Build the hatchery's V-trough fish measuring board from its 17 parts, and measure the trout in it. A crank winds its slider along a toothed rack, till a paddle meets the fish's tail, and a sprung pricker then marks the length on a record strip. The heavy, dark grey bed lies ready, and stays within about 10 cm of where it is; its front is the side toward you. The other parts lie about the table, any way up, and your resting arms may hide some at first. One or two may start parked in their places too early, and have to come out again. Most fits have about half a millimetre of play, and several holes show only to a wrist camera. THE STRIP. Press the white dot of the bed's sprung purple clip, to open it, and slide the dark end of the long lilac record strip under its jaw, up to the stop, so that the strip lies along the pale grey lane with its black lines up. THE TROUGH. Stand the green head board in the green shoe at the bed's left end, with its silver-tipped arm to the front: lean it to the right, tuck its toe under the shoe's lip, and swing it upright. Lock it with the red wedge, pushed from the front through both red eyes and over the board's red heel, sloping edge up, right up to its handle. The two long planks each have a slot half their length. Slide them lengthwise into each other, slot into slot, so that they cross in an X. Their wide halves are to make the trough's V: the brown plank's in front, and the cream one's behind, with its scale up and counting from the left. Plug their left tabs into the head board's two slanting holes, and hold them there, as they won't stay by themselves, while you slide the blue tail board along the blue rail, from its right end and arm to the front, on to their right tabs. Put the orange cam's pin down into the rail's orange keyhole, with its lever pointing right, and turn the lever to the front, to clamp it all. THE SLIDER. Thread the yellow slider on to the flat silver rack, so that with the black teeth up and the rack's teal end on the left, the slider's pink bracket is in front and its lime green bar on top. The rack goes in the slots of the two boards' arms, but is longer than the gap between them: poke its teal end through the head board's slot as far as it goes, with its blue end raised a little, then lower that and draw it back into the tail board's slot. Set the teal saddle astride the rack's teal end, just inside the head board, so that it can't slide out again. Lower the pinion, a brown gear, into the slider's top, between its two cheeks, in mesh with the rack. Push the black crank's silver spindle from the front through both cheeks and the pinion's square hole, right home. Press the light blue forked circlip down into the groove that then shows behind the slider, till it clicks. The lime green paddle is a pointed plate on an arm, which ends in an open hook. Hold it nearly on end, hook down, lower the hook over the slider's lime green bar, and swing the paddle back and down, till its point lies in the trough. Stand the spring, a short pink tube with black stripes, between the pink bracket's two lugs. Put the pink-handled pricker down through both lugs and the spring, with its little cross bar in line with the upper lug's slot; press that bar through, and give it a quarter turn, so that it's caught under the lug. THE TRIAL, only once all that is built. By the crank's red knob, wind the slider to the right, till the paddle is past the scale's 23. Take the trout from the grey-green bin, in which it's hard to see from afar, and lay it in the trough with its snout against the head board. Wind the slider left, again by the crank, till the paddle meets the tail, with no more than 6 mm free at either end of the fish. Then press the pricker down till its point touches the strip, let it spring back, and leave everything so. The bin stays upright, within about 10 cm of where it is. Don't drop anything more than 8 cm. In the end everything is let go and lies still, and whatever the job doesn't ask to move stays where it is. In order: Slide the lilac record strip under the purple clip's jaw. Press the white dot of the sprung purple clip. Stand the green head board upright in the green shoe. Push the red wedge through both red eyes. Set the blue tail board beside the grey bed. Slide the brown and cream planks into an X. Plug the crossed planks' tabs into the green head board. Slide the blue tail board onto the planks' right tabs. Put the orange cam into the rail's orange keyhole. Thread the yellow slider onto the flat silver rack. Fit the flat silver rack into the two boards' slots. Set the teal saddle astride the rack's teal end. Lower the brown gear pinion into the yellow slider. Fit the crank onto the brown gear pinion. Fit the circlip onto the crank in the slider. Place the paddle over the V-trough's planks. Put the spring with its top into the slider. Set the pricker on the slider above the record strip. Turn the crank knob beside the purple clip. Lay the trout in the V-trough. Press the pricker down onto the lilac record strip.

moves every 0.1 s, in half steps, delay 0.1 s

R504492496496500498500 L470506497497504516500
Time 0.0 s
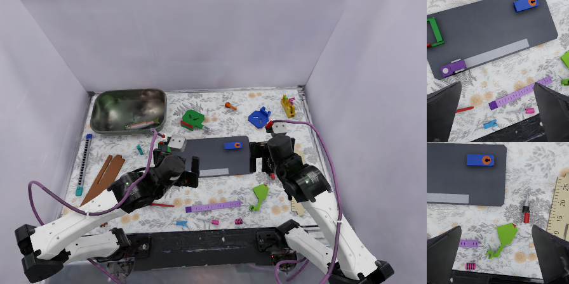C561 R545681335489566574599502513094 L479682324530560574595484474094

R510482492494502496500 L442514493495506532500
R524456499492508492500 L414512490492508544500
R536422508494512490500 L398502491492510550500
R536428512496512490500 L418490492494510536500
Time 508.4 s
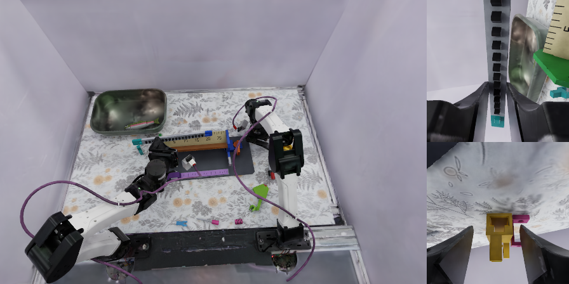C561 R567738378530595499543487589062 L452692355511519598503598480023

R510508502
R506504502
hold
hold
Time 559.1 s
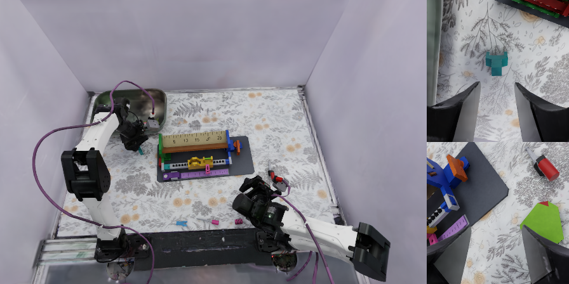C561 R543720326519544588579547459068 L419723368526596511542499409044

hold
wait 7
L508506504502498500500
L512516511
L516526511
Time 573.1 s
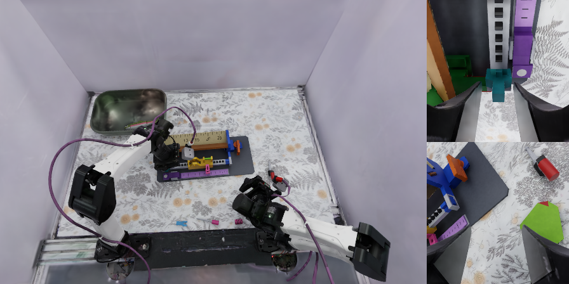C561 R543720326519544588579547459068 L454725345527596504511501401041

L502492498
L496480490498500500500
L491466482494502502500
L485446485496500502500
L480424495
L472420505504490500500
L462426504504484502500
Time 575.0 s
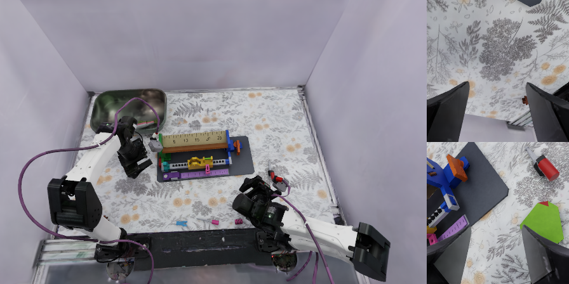C561 R543720326519544588579547459068 L422716336511599501555494417074

L438506447489458514500
L450504452491464512500
L446506449491460514500
L447508444491458514500
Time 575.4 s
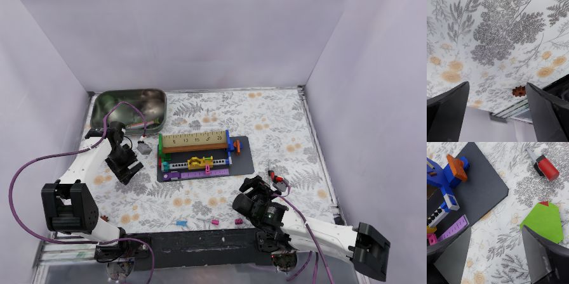C561 R543720326519544588579547459068 L413718330506600497569494428074

L454506450491462512500
L453508444491460512500
L453512442491458514500
L462510446493464512500
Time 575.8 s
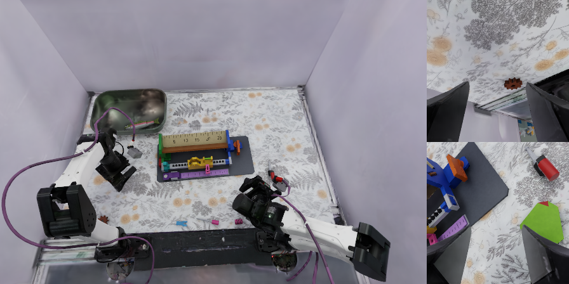C561 R543720326519544588579547459068 L406721322502600492580493441074

L461512440491460514500
L461512440493458516500
L468512447493464514500
L469514441491462514500
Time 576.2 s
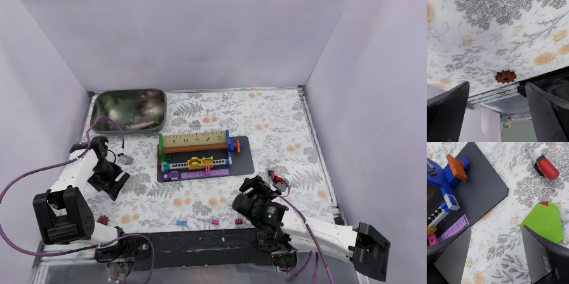C561 R543720326519544588579547459068 L400724313500599487590494457074

L472514445493464514500
L475516443493464514500
L480514447493468512500
L486512459494474510500
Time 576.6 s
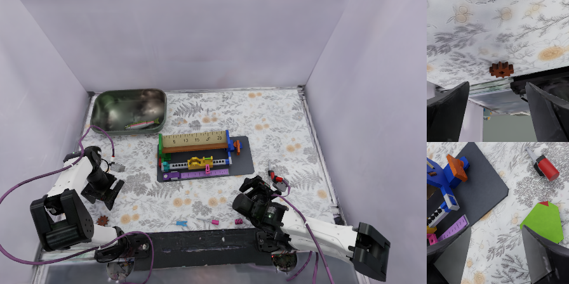C561 R543720326519544588579547459068 L396728304498598481596497472074

L492510466496478508500
L493510470496482508500
L495506474496484506500
L495504478498486506500
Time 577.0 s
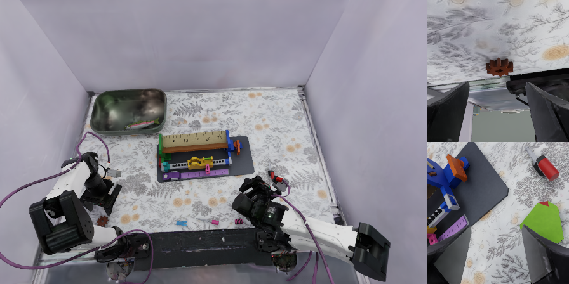C561 R543720326519544588579547459069 L395730299498598478598498480074

L495504480498486506500
L495504478496488506500
L497504478496488506500
L497500482498490506500
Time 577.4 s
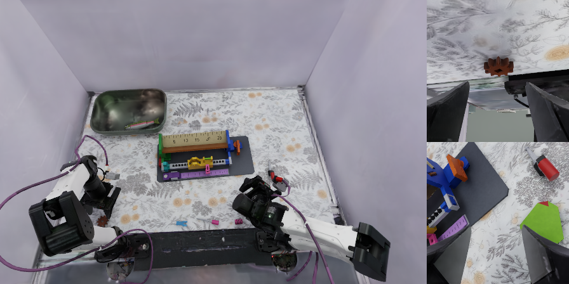C561 R543720326519544588579547459069 L394731297498597477599498484074

L497498486498492504500
L496496492500492504500
L498496494500494504500
L498496494498494504500
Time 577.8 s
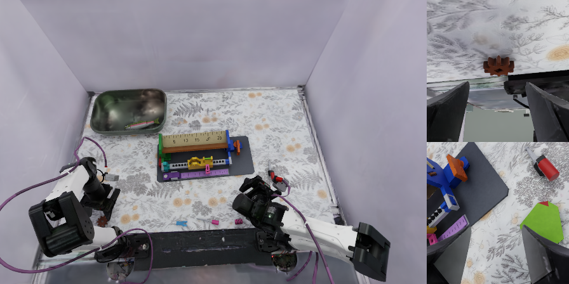C561 R543720326519544588579547459069 L394732295498597476599499486074

L500494494498496504500
L500496494
L500496494
L502496494
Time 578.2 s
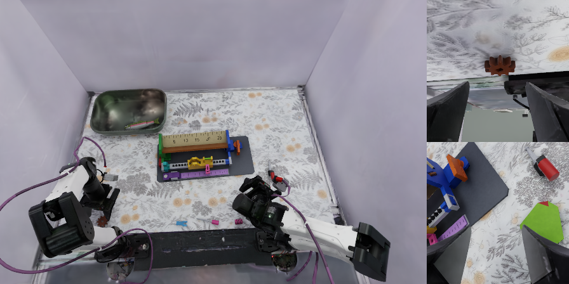C561 R543720326519544588579547459069 L394732295497597477599501488074

L502498494
L502498494
L502498496
L502500496
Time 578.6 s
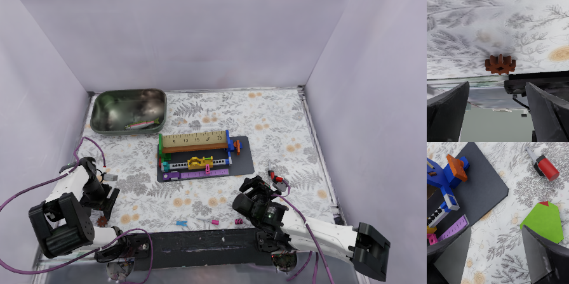C561 R543720326519544588579547459069 L394731295496597476599501488074

hold
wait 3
L502512504504502498500
L502524508508502498500
L500534506508502498500
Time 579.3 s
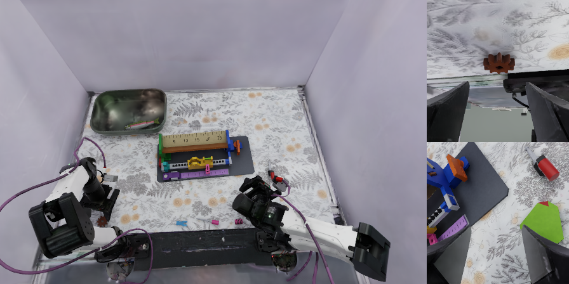C561 R543720326519544588579547459069 L394732294497597475599500488074

L496536510510502500500
L493532512510502500500
L491524514508502500500
L491522512506502500500
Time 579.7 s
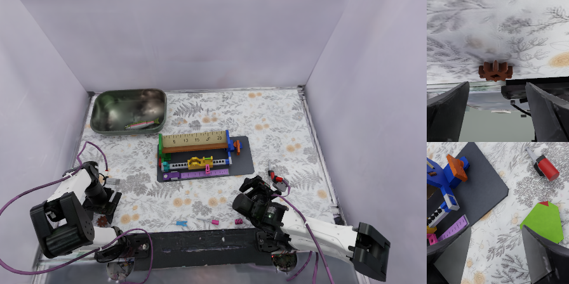C561 R543720326519544588579547459069 L395736293496597475599501488074

L494522510506504500500
L496524504502504498500
L498526500
L496522504
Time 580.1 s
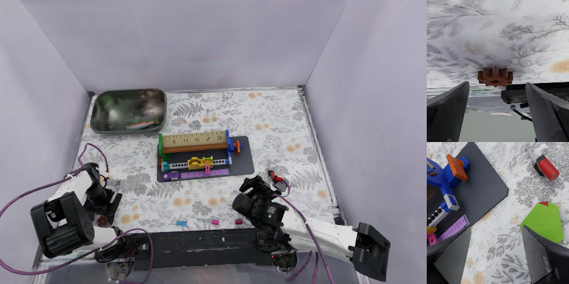C561 R543720326519544588579547459069 L395738292496597476599501488074

L496518506
L494512508
L494510510
L494510508
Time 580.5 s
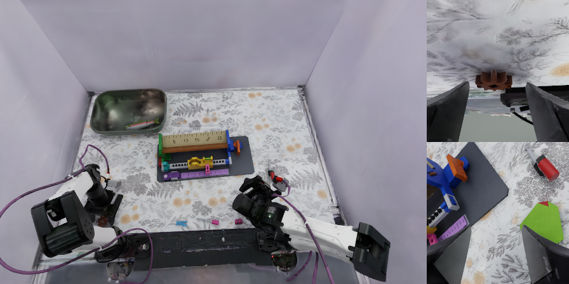C561 R543720326519544588579547459069 L395739292496597476599501488074

L494510508
L496508508
L498506506
L500502504
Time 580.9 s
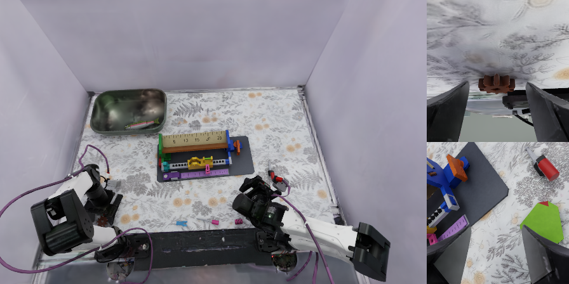C561 R543720326519544588579547459069 L394740292496597477599501487074

hold
hold
hold
L500498500498498500460
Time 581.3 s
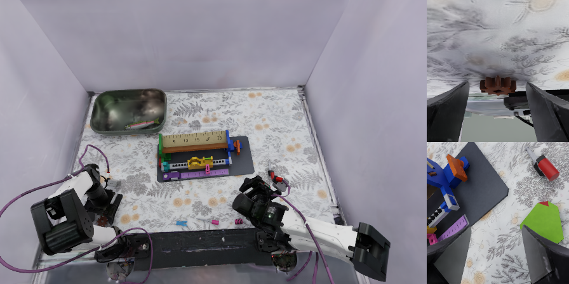C561 R543720326519544588579547459069 L394740293496597477599501486074

L500498500498498500460
L500498500500498500460
L500498500500498500460
L500498500500498500460
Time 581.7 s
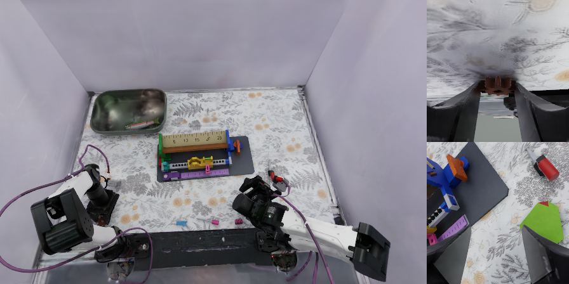C561 R543720326519544588579547459069 L394741292496597477599501486044

L500498500500498500460
L504482494498498498490
L507468488494498498490
L504452496498500498490
L498440510504500502490
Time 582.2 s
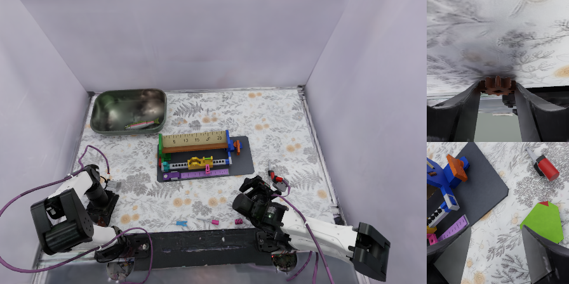C561 R543720326519544588579547459069 L394739291497597474599499487044

L495450514506500502490
L498466508
L502482498
L502488498
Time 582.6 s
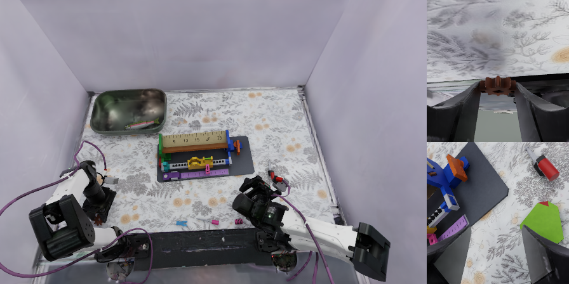C561 R543720326519544588579547459069 L394734293496597476599500487044

L502490500
L500492504
L500494506
L500496506
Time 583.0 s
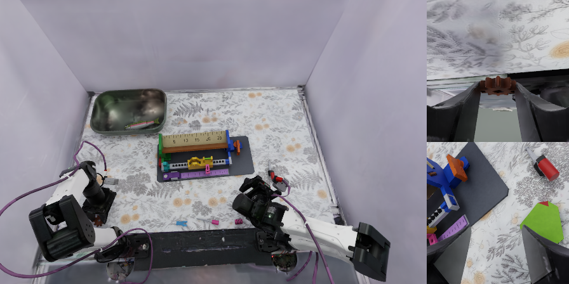C561 R543720326519544587579547459069 L394733292497597475599500487044

L500498504
hold
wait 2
L507490520512492505490
L514480541520484509490
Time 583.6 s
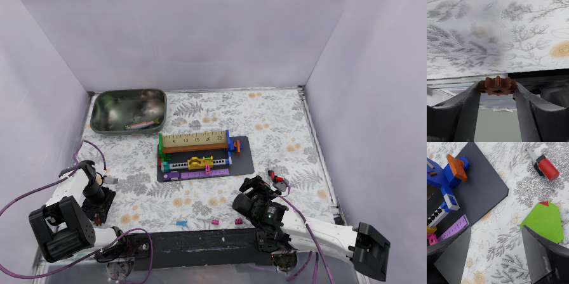C561 R543720326519544588579547459069 L394732292497597476599500487044

L519476567533478516490
L524478583541478518490
L530484589543476516490
L530488597547476516490
